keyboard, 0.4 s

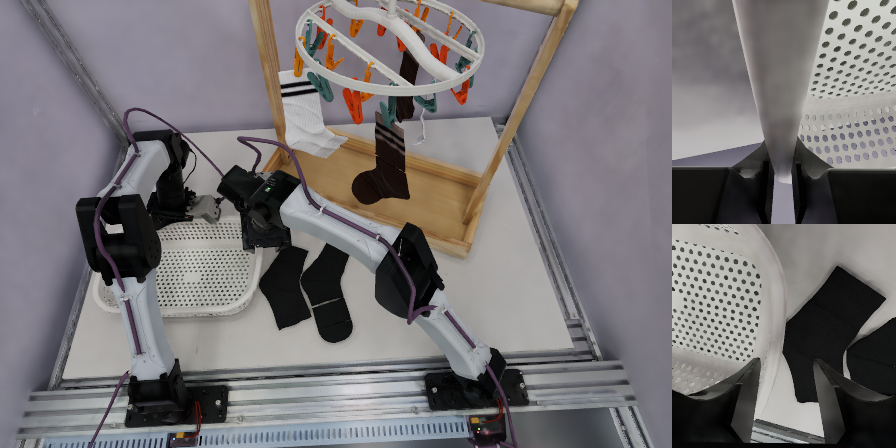R -171 770 418, -25 92 32, 96 19 21, 45. L -444 822 507, -22 95 -20, 3 -20 -98, 11. Camera 888, -2 85 52, 100 2 0

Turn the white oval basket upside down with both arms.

R> a12 w5 e4 j1 x1 L> x11
